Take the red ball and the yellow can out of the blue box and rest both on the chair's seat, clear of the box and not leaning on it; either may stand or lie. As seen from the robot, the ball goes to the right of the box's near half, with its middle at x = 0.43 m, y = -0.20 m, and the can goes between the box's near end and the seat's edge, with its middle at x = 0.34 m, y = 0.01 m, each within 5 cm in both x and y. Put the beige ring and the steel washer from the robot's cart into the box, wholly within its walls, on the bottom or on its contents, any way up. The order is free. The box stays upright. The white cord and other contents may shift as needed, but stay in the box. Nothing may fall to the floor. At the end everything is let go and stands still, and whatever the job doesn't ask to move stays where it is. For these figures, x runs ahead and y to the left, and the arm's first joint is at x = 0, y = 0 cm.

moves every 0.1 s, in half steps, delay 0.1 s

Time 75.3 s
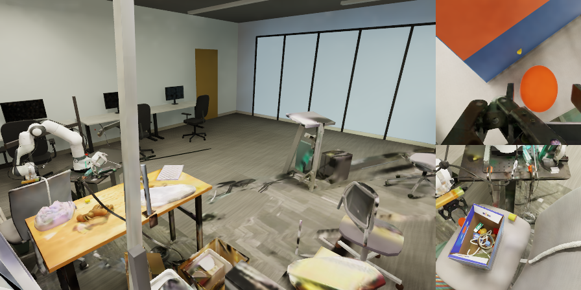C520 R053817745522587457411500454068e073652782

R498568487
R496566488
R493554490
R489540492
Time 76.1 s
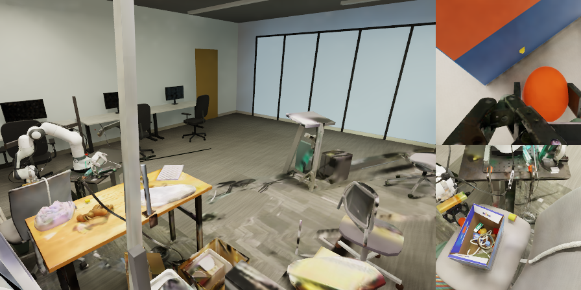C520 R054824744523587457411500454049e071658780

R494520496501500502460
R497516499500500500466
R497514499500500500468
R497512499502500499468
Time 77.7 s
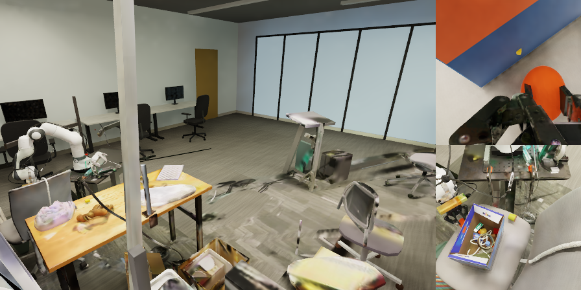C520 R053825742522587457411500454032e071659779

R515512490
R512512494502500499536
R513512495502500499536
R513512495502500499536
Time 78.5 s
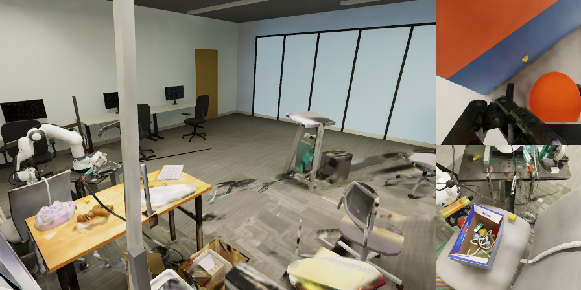C520 R056828740523587457411501454068e072662777

R493490504
R496490506
R500490504
R503490501
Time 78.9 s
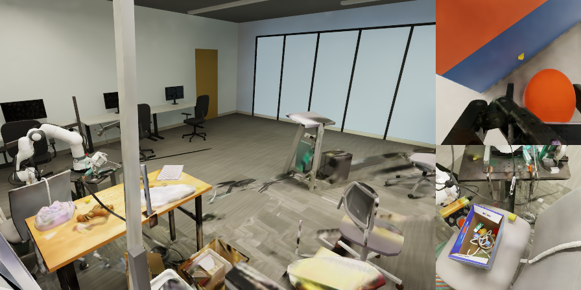C520 R055828741522588457411500454068e072662777

R504490500
R507492501
R508494503
R507496501
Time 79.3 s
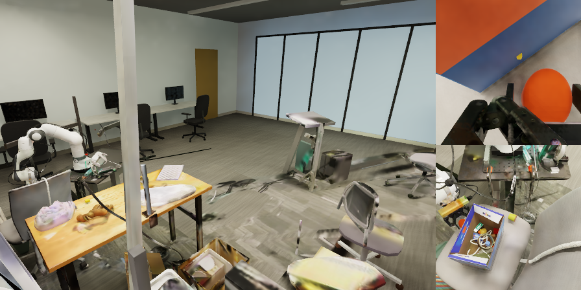C520 R055827741522588457411500454068e072661777

R506498499
hold
hold
hold
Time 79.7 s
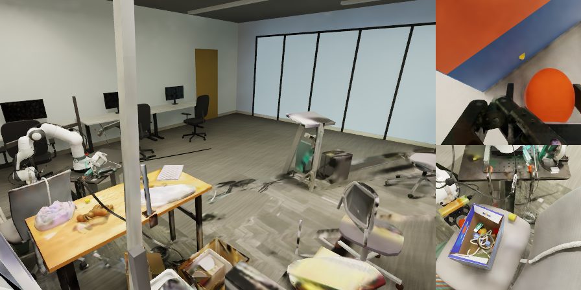C520 R055827741523588458411501454068e072660777

hold
hold
hold
hold
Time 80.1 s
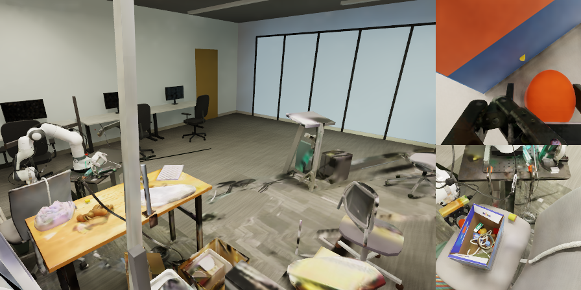C520 R055827741523587457411501454068e072660777

R495496498
R489492497
R487478497
R487466502
R486434512
R487406522
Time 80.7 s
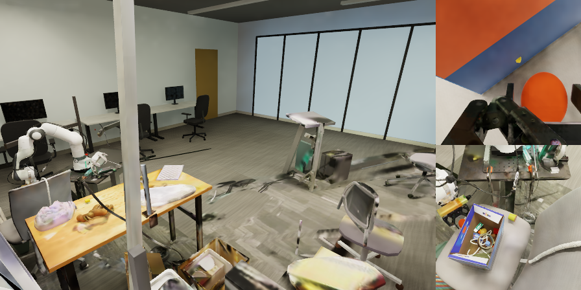C520 R054824740523587457411501454068e073658778

R483368533498500501520
R483338540498500501520
R484330544498502501517
R489330544500502500507
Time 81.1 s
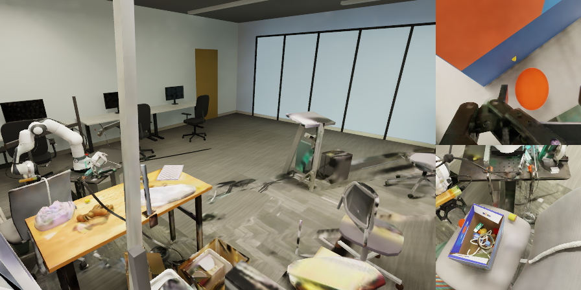C520 R050808743523588457411500453085e077645783

R497360538
R502390530
R507434519
R508468512
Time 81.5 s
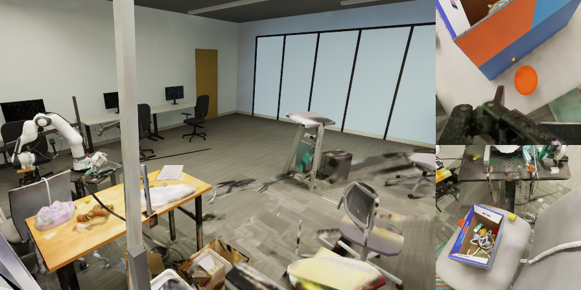C520 R048788748522587457411500454088e085630791

R505490506
hold
hold
R493500499
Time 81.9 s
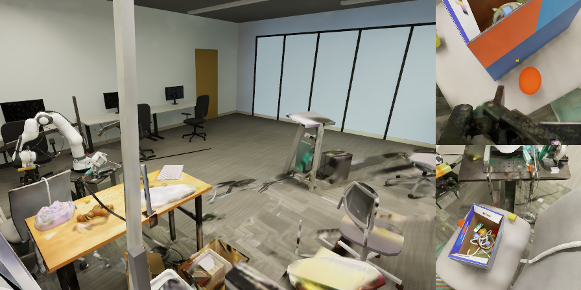C520 R050786750523587457411501454088e088626793

R492500497
R494500496
R494500496
R495500496
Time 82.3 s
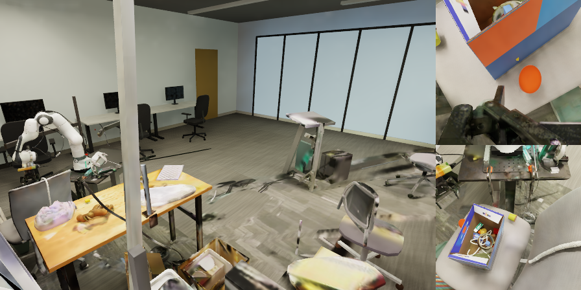C520 R050786750523588457411501454088e088626793

R495500496
R496500497
hold
hold
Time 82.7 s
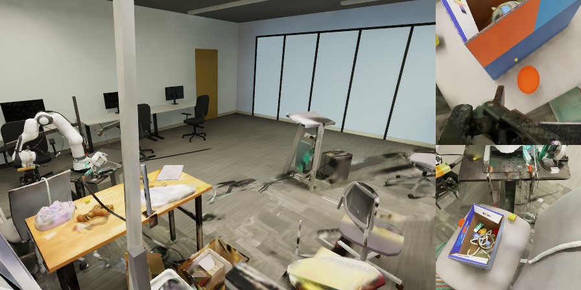C520 R049785749522588457411500454088e088626793

hold
hold
hold
hold
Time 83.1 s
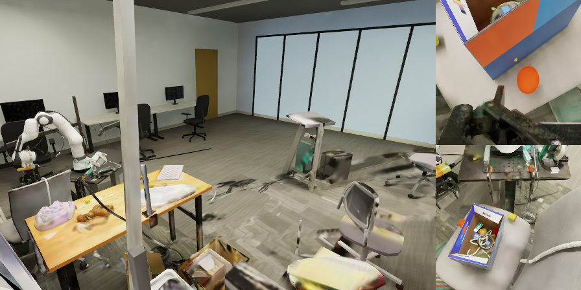C520 R049785749522588457411500454088e088626793

hold
hold
hold
hold
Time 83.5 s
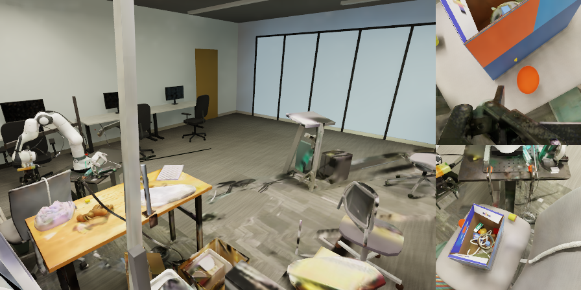C520 R049785749522588457411500454088e088626793

hold
hold
hold
hold
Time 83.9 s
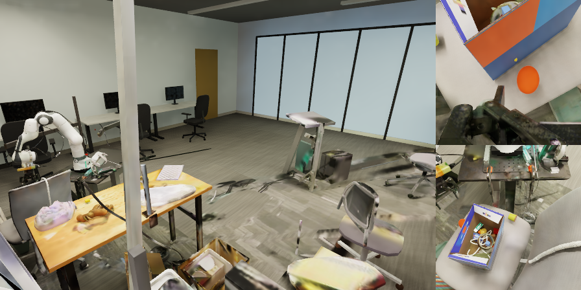C520 R049785749522588457411500454088e088626793

done
